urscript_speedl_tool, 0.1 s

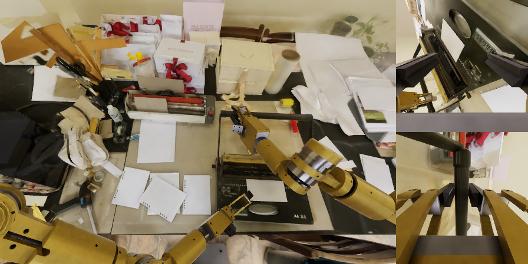R 166 560 396, -15 52 84, 2 -85 53, 28. L 172 635 72, 63 64 43, -53 77 -36, 91. Camera 703, 3 88 48, 100 -4 0

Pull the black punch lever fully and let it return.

speedl(in_tool([0.008, 0.032, -0.046, -0.18, 0.00, -0.03]), a=5) # right
rq_move(255) # right
speedl(in_tool([0.000, 0.000, 0.000, 0.00, 0.00, 0.00]), a=5) # left
rq_move(0) # left
